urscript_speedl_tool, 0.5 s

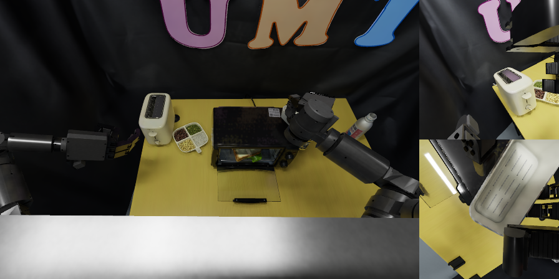R 361 621 478, -5 100 -7, -92 -7 -40, 68, tips -58 -54 144, -84 -141 146, -50 -143 139, -6 -90 64. L -378 602 405, -32 44 84, 94 6 33, 128, tips -62 48 147, -95 191 126, -74 219 119, -11 105 32. Base. Camera 910, 0 85 53, 100 0 0

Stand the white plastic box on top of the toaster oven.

speedl(in_tool([-0.114, 0.173, 0.039, -0.22, -0.04, -0.37]), a=5) # right
rq_move(214) # right
set_thumb([0.000, 0.000, 0.000]) # right
set_index([0.000, 0.000, 0.000]) # right
set_middle([0.000, 0.000, 0.000]) # right
set_ring([0.000, 0.000, 0.000]) # right
speedl(in_tool([0.000, 0.000, 0.000, 0.00, 0.00, 0.00]), a=5) # left
rq_move(2) # left
set_thumb([0.000, 0.000, 0.000]) # left
set_index([0.000, 0.000, 0.000]) # left
set_middle([0.000, 0.000, 0.000]) # left
set_ring([0.000, 0.000, 0.000]) # left
set_base([0.000, 0.000, 0.009])
